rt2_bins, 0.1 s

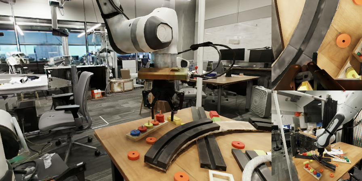R 478 57 92, -4 -2 -100, -53 85 0, 57. Camera 68 -301 305, 62 76 -21, 77 -64 -2

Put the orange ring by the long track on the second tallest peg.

0 118 113 128 128 128 145 77
